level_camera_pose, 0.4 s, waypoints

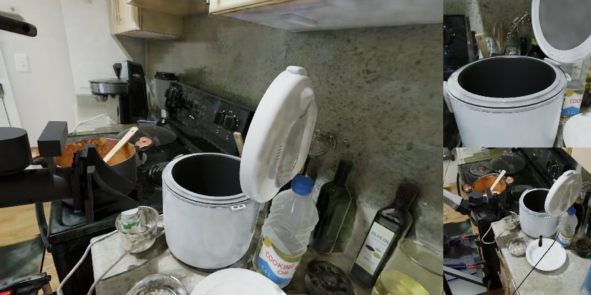R -162 274 366, 88 6 47, 47 2 -88, 66. Camera 433, 4 38 92, 99 -10 0
R460568341588506547547502412066

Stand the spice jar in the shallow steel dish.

R435588353587519545546500411066
